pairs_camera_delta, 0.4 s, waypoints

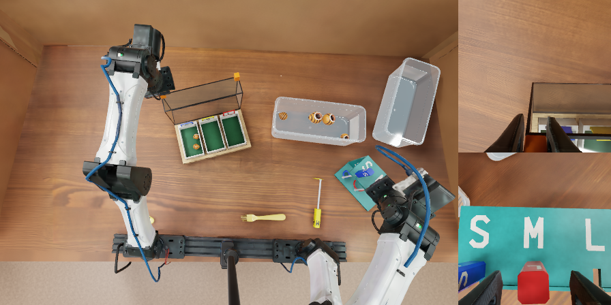R 445 105 669, 41 -17 90, 65 74 -16, 46. L -212 -199 729, -8 -5 100, 97 -24 6, 16. Camera 862, 0 -20 -98

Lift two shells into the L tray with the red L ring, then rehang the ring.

R: position x=+7 y=-3 z=+15 rotation rx=+0.4 ry=-0.1 rz=-0.2 grip=+1 | L: position x=+5 y=+5 z=+3 rotation rx=-1.3 ry=+0.5 rz=+0.8 grip=-5
